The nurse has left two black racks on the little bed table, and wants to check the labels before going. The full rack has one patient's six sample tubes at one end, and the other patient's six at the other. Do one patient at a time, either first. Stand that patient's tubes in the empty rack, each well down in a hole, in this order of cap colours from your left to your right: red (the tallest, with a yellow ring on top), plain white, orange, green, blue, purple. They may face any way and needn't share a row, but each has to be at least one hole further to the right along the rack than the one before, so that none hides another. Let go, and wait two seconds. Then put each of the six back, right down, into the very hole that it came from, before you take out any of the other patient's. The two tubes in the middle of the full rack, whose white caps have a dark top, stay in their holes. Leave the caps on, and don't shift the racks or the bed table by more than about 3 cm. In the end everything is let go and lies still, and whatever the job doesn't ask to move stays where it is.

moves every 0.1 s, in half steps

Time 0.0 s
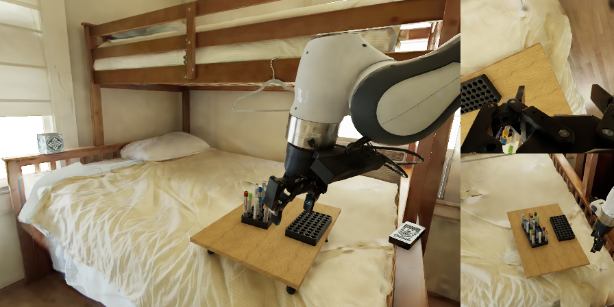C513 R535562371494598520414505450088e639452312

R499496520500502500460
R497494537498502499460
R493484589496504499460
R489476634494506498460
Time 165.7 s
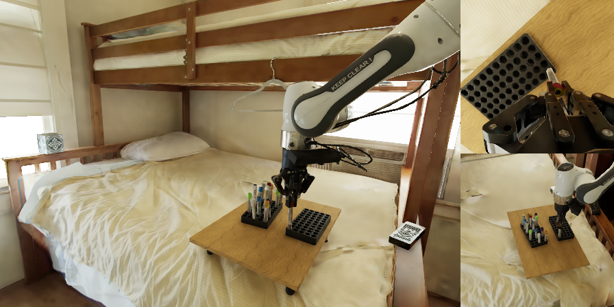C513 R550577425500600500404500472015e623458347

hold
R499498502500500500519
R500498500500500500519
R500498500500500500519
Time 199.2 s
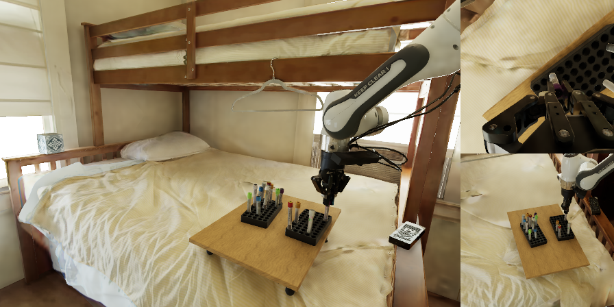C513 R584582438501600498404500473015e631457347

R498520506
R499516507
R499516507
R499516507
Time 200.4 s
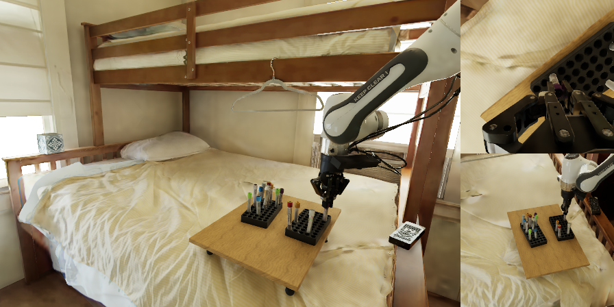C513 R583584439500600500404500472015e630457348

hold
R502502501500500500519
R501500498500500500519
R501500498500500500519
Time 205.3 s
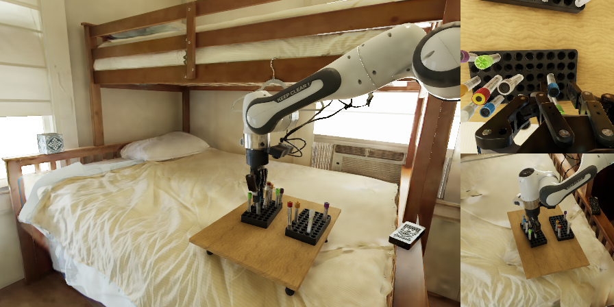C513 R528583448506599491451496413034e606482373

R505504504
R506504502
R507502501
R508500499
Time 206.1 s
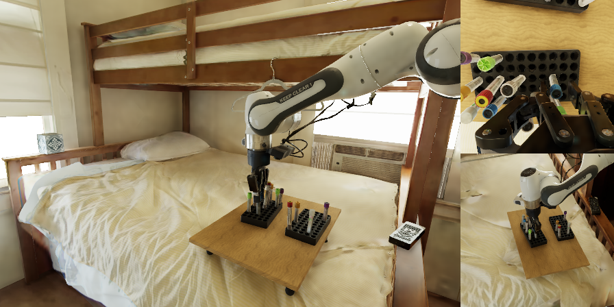C513 R529584448505600493451496413034e607481373

hold
hold
hold
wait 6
R497500503498500499466
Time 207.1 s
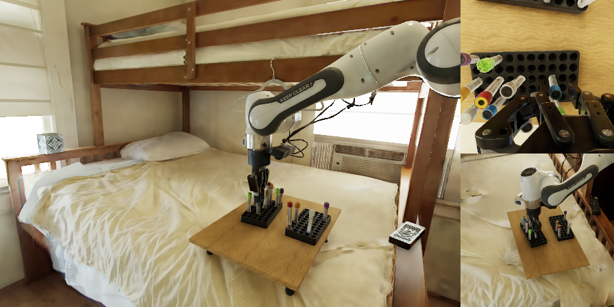C513 R529584448505600493451496413033e607481373

R497500503498500499466
R498500499498500499469
R500500497498500499479
R502488494498500499485
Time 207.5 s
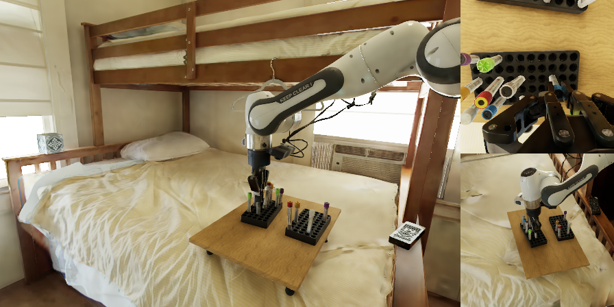C513 R529584448505600493451496413016e607481373

R502474491498500499485
R502444491498500499485
R504416493
R529406490500500500490
R556408490503500503490
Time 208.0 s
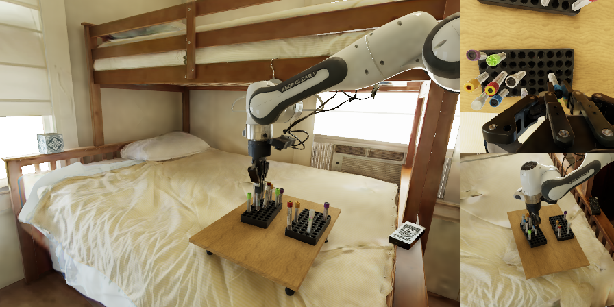C513 R529574449504600494451497413016e609477370

R605428484506500502490
R647450478506500502490
R673472468507500504490
R685486460509500505490
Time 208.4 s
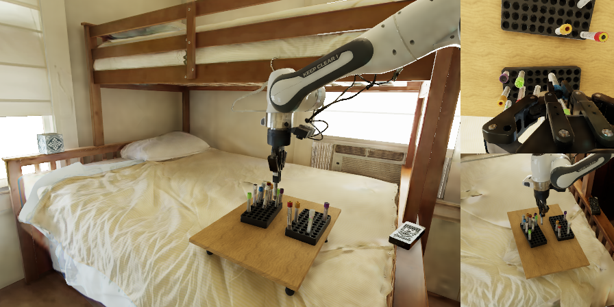C513 R546566449501600497451498413016e618467362

R671512456507500504490
R651534452507500501490
R604554457
R565566463
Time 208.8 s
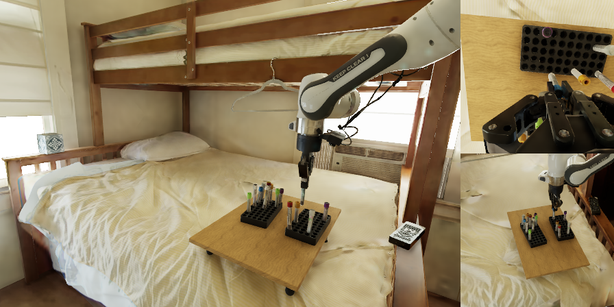C513 R567571446500600499451499413016e627460353

R532556472
R514542483
R508520491
R505508497
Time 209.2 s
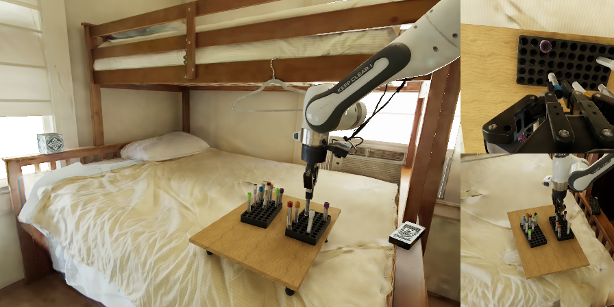C513 R569578443500600499451499413016e627460353

hold
hold
hold
hold
hold
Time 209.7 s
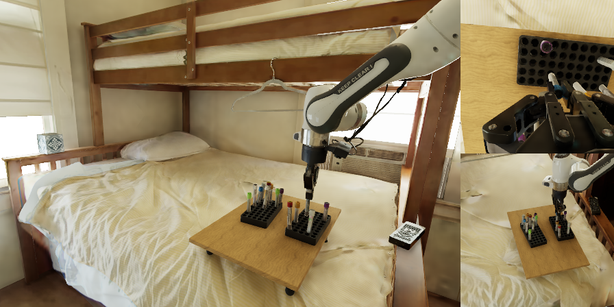C513 R570578443500600500451500413016e627460353

hold
hold
R500496497
R500496500
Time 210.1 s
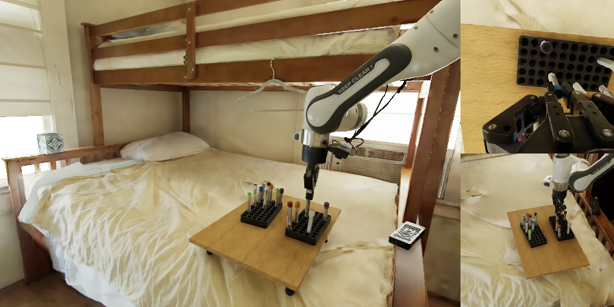C513 R570578443500600500451500413016e627460353

hold
hold
hold
hold
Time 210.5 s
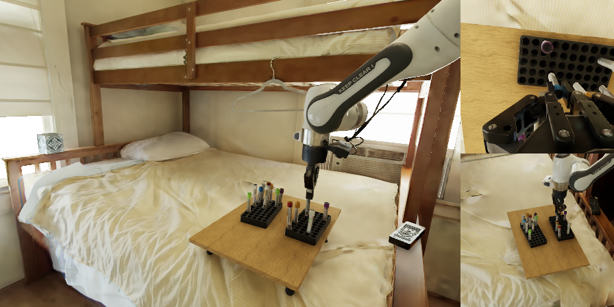C513 R570578443500600500452500412016e628459352

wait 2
R501502498
hold
R500508500
R500510500
R499518502
R499522504
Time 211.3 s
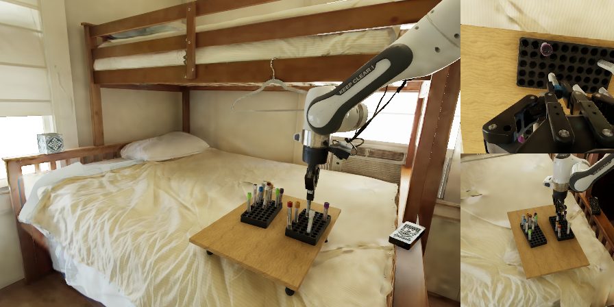C513 R570579443501600500452500412016e628460352

R498528506
R498534506
R497534503
R497532503
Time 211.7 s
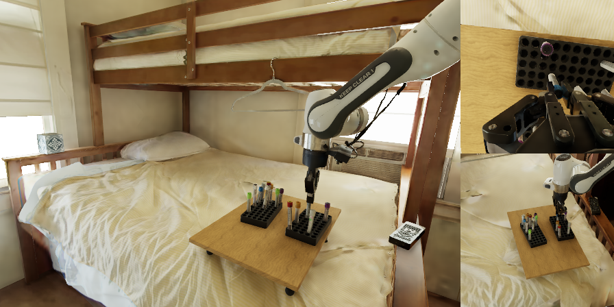C513 R570581442500600500452501412016e627460353

R498522506
R498514506
R496510507
R496510507
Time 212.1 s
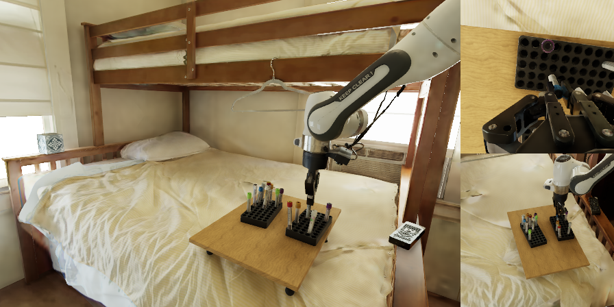C513 R570583442501600500452500412016e627460354

R496510507
R496510507
R496506507
R498504506
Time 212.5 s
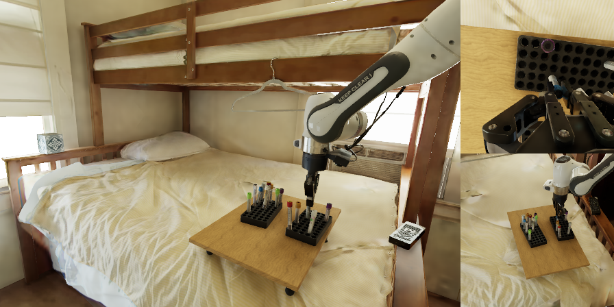C513 R570584442500600500451500413016e627461354

R498500506
R499498504
R499498504
R499498504
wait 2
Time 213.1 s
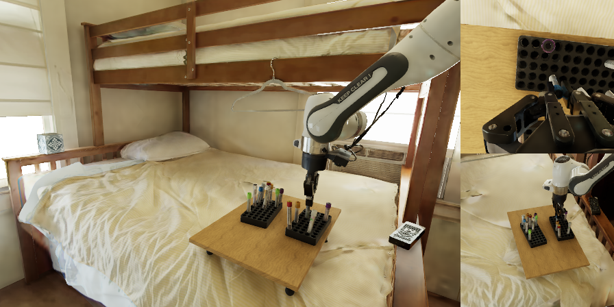C513 R570584443500600500451500413016e627461355

hold
hold
R500500497500500500519
R500498497500500500519
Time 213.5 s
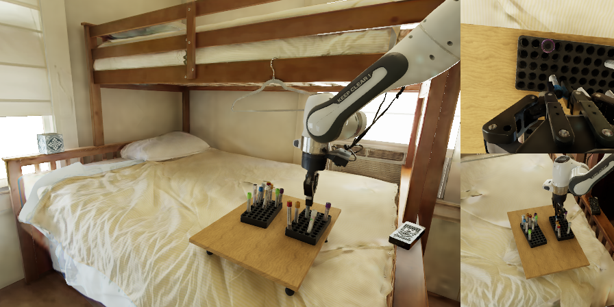C513 R570584443500600500451500413020e627461355

R500498497500500500519
R500498497500500500510
R501484496
R502470494
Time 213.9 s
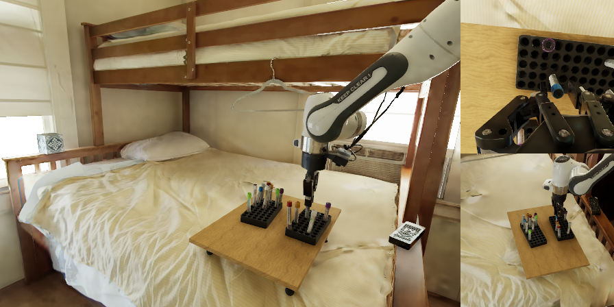C513 R570584444500600501451500413034e627461355

R500430494
R499396492497502500500
R468386494497516500500
R437392497496528502500
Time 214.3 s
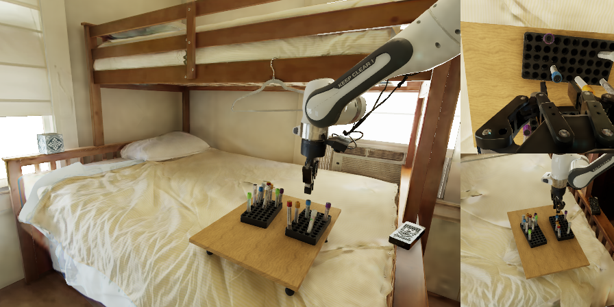C513 R568571446501600502448502415034e627459352

R389434501496546502500
R357472508495558503500
R338510515495568503500
R333536527493574502500
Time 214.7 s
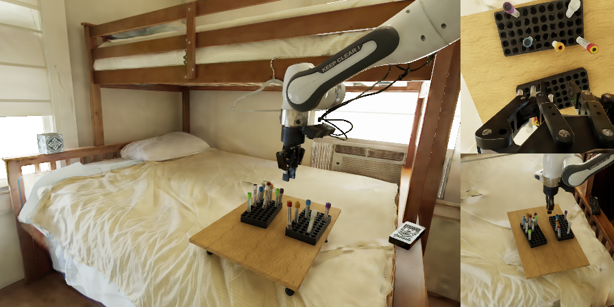C513 R549564446499600503426501433034e622462355

R348544531493574499500
R361542535493572499500
R388534534496560499500
R406524531496550499500
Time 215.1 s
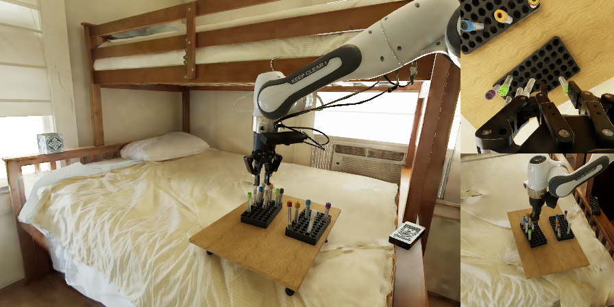C513 R529570449499600502408500462034e611472365

R435516524496532499500
R455508519497520497500
R476504513497510497500
R488500508497504497500
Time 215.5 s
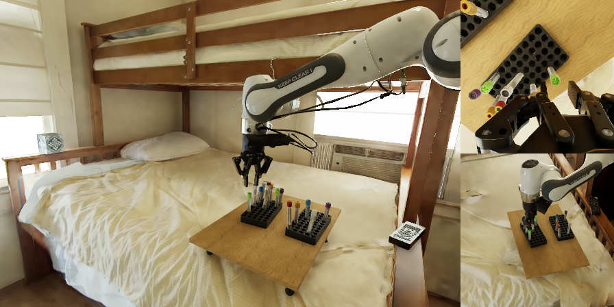C513 R521572452499600501404500472034e606478369

R496500502
hold
hold
hold
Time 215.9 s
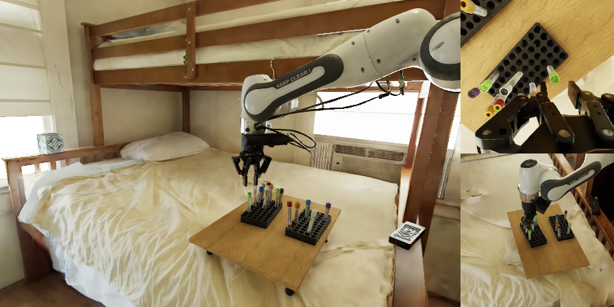C513 R521571452500600501404500472034e605479369

hold
hold
hold
hold
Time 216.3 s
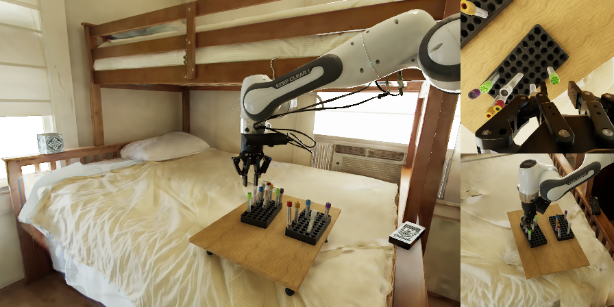C513 R521572452500600500404500472034e605479370

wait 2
R497512500
R494526500
R494546500
R495562503503500500500
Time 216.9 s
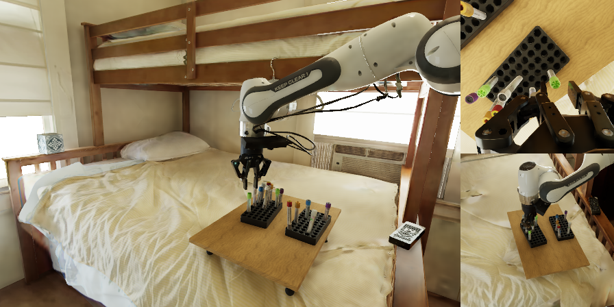C513 R521575451501600499404501472034e604481370

R496556505
R499548502
R500528500
R502512501
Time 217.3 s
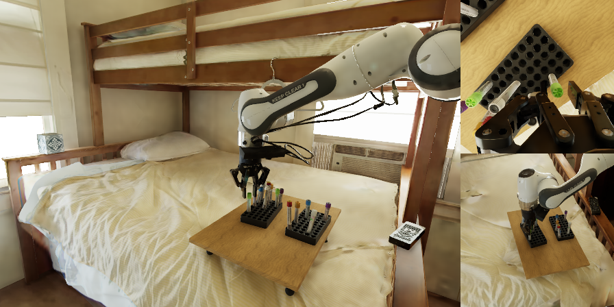C513 R521582451502600499404502472034e603483372

hold
hold
hold
R502500501503500503466
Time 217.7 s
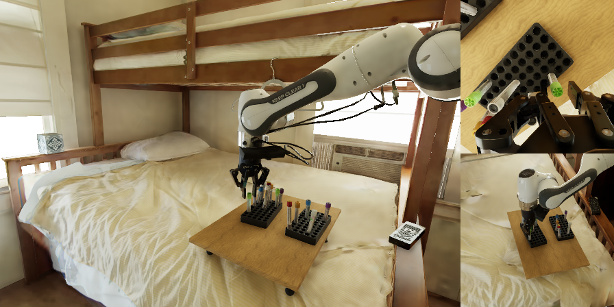C513 R520582452501600499404501472032e603483372

R504500498503500503466
R507498495502500501469
R511496491502500501479
R512482486500500500485
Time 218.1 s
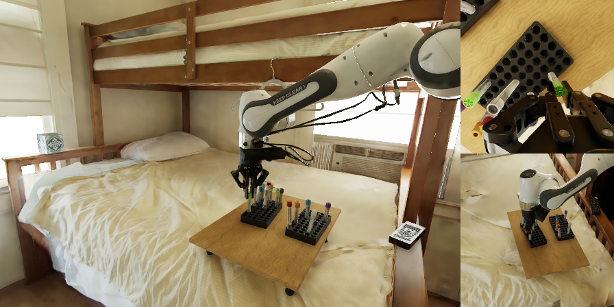C513 R521582452500600501404501472015e604482371

R512470486500500500485
R510436488498500499485
R508408491
R537392481
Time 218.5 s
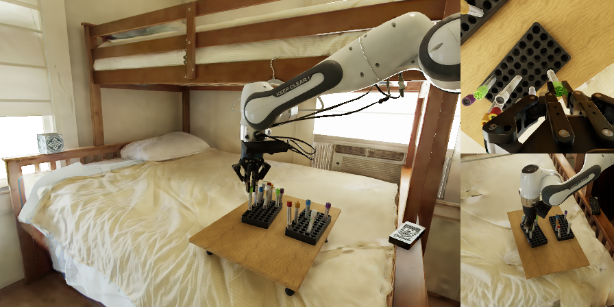C513 R522575451500600503404501472015e606478368

R560386472
R597400456
R627418440492500501490
R651434423492498501490
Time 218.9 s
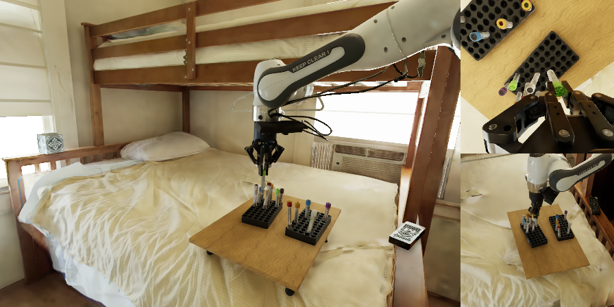C513 R534560449502600503403502474015e614468360

R661444411490496502490
R664456405492496504490
R661466405496496505490
R642506416498496506490
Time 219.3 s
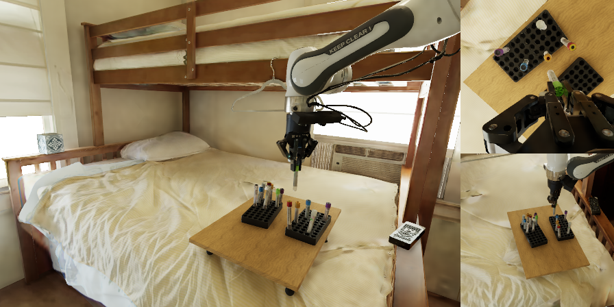C513 R558553439503600501403503475015e626458346

R623542426498496506490
R580584445498496506490
R544610464498496506490
R512606479498494506490
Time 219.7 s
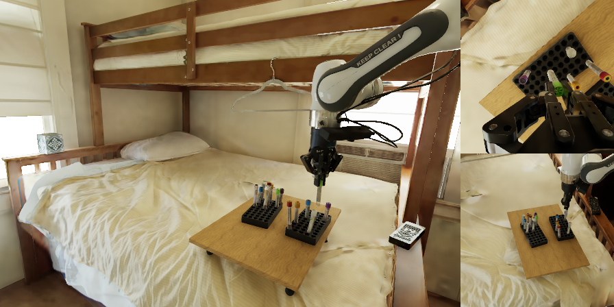C513 R573565431502600501403503475015e632454337

R495594490498494506490
R489564501498496506490
R485544508499496504490
R485522511
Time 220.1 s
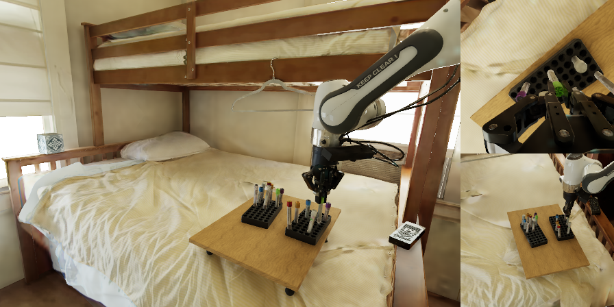C513 R573576429502600501403502474015e631455340

R487508512
R487500512
R487498512
R487498512
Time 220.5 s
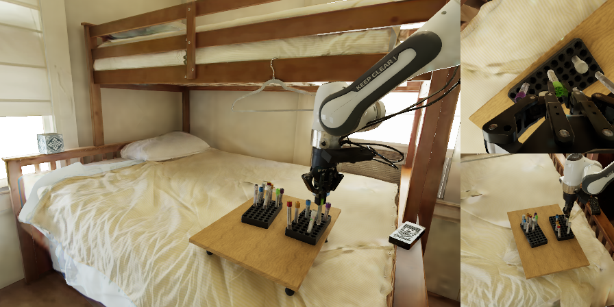C513 R573577429501600501403501474015e630455340

R488498511
R488498511
R489500507
R492500504
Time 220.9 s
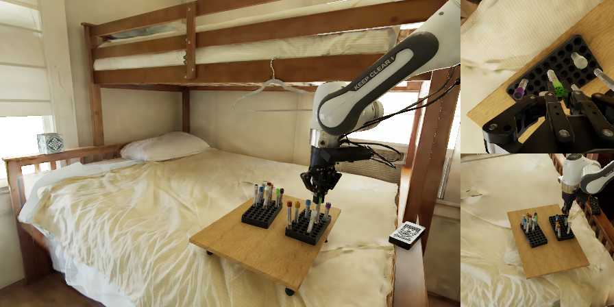C513 R572576431500600501404501473015e630455341

R496500499
hold
R501498496
R501498496
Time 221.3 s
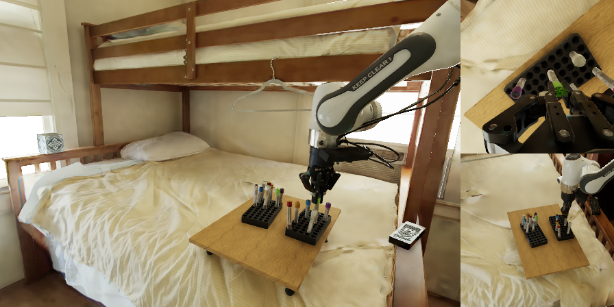C513 R571577431500600501404500473015e630455342

R501498496
R503498497
R503498497
R503498497
R503498497
hold
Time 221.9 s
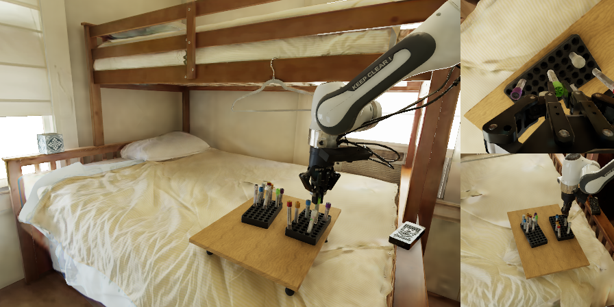C513 R571577431500600500404500473015e630455342

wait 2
R502498501
R502496504
R500498506
R500502503
R500508503
R500512503
R500520503
R499528504
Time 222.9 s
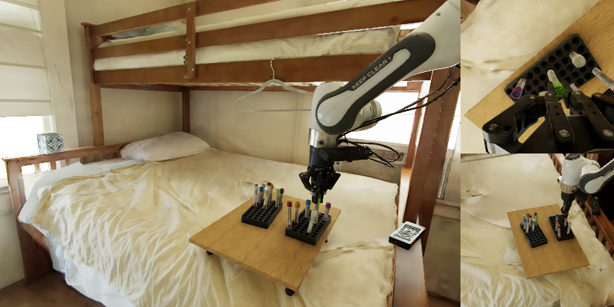C513 R571577431500600500404500473015e630456342

R499534504
R499538504
R498534506
R500532503
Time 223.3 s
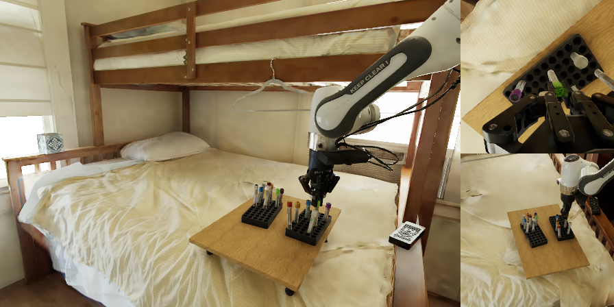C513 R571579431500600499404500473015e629456344

R500528503
R500522503
R502518504
R500514506
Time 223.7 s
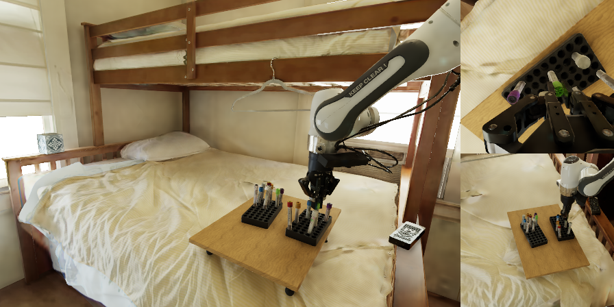C513 R571581430500600499404500473015e628456345

R502512504
R502508504
R502504504
R502500504
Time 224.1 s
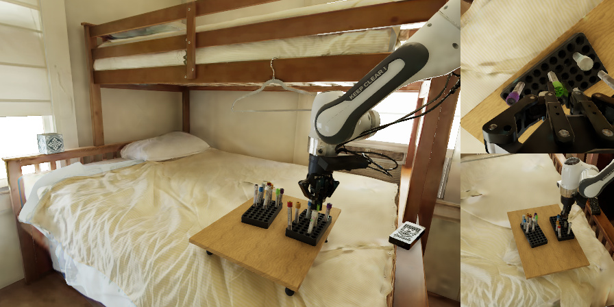C513 R571583431500600500404500472015e628457345

R502498504
R502498504
hold
R502498501500500500519
